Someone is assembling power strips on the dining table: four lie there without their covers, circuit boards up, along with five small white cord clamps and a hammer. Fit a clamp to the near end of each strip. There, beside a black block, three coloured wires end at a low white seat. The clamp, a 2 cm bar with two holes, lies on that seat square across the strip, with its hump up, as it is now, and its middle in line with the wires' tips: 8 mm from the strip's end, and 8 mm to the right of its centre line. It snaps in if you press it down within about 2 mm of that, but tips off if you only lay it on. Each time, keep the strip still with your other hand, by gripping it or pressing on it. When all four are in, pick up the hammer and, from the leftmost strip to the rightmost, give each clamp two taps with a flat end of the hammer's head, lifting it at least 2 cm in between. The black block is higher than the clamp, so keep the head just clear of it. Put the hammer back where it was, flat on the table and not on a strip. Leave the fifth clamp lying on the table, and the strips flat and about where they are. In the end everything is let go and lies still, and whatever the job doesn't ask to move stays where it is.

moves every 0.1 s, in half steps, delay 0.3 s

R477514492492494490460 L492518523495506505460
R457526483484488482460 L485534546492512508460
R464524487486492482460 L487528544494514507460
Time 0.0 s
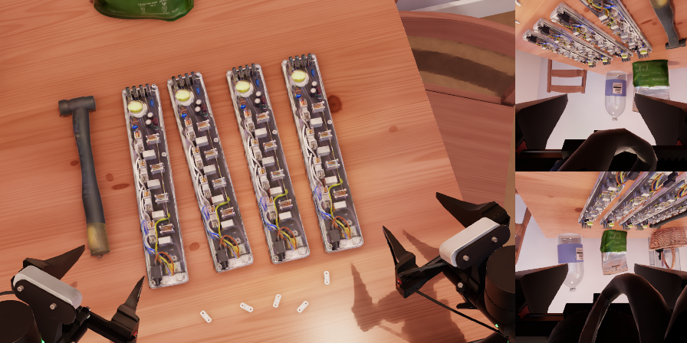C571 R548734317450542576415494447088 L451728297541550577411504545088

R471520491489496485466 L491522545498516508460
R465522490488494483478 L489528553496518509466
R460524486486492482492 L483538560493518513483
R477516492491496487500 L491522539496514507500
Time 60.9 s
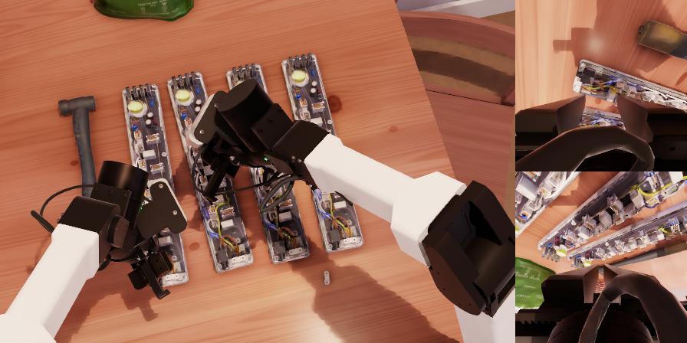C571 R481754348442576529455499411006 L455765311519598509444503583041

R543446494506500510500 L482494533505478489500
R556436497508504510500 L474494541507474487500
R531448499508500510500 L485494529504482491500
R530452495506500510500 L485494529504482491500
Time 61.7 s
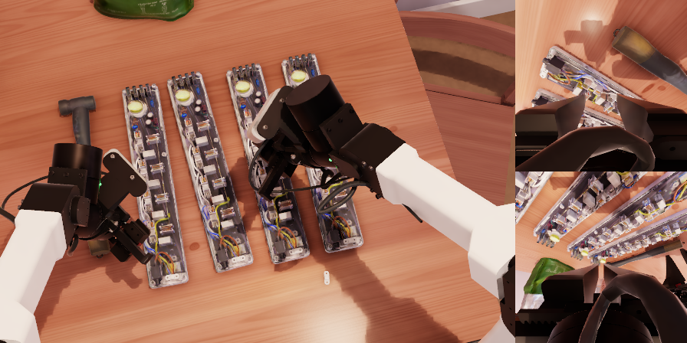C571 R500744345443576532450499414006 L448765320527595517427508568041

R546452491508502508500 L479492536505480489500
R560444490508504508500 L473494543507474487500
R532454494508500508500 L483494529506482493500
R533460492508498508500 L485492529504482491500
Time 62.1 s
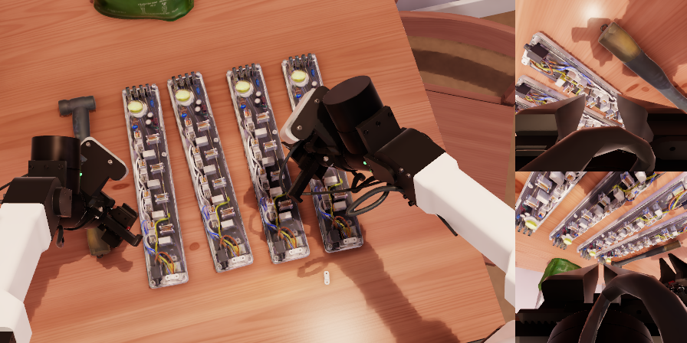C571 R511740344444575535446499416006 L444765325530593522420512558041

R546456489508500508500 L479492536505478489500
R561448488508502508500 L471494542505474487500
R535458492508500508500 L482494531506482493500
R534462488509500506500 L482494531506482493500
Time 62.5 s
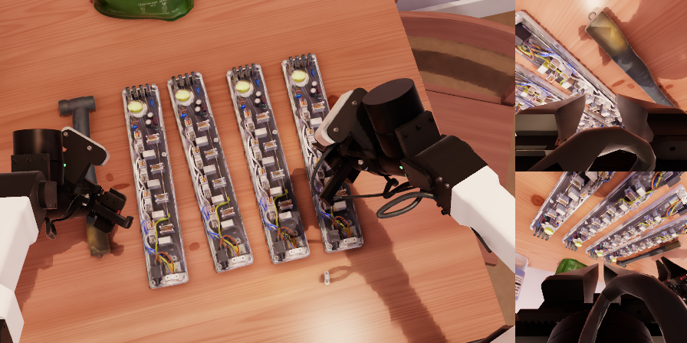C571 R521736342445575537443499418006 L440765331533590528414516548041

R547460485509500506500 L477494536505478489500
R562454484508502508500 L469494542505474487500
R536464488508498508500 L480492530504482491500
R534464486509498506500 L484492531506482491500
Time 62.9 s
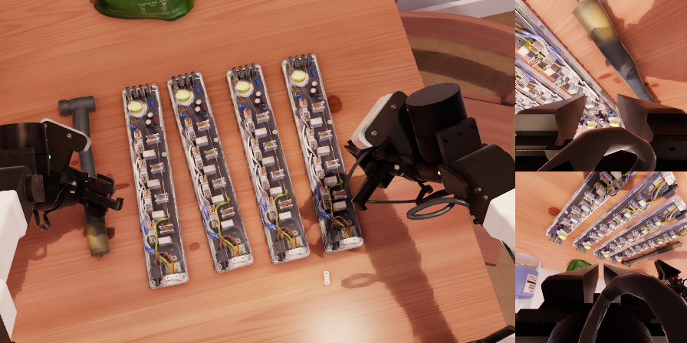C571 R532732339446575539440499420006 L436765336534588534409521536041

R547462483511500507500 L479494536506478491500
R561458480511502505500 L471496542507474489500
R534466486511498505500 L480494532504482493500
R534468486511496505500 L484498531504482491500
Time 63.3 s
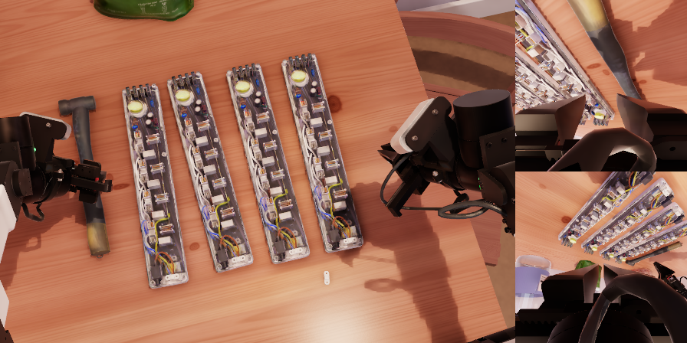C571 R545729335447574542437498423006 L431765342534585540406527523041

R549462483511498507500 L481500535505478489500
R561460478511500505500 L475504541507474489500
R533466483511498505500 L482498533506482493500
R533468483512496503500 L486502532506482493500
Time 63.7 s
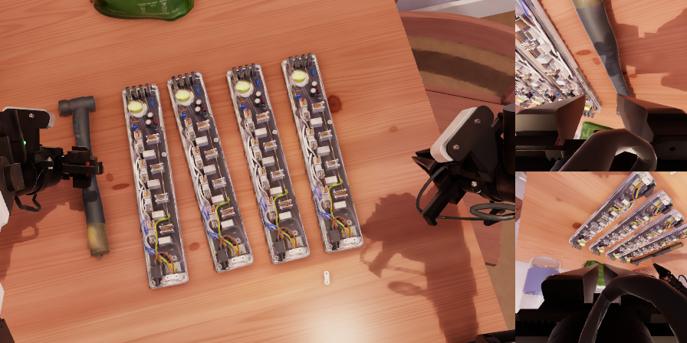C571 R554727333448574543434498425006 L428766346535583545406532513041

R541466485512498503500 L486504534506480491500
R543464484514498503500 L484508533506480491500
R532468485514496503500 L487504530506482493500
R519472490514496503500 L490500524505486495500
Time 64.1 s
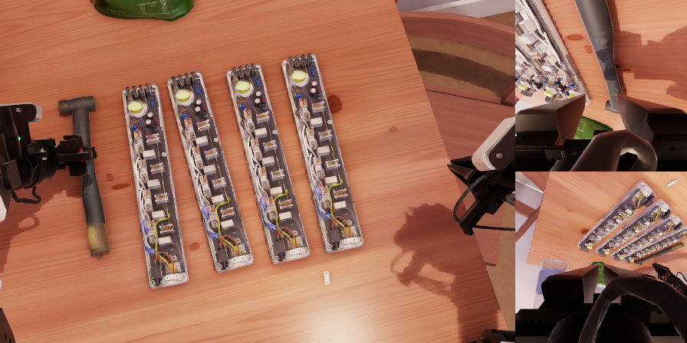C571 R564725329449574544432497427006 L426768351533580550407537502041

R503476497512494501500 L490504524505486495500
R495476503512494501500 L490506524503486495500
R493478504512496501500 L490508524503486497500
R493478504512498501500 L490504522505488497500
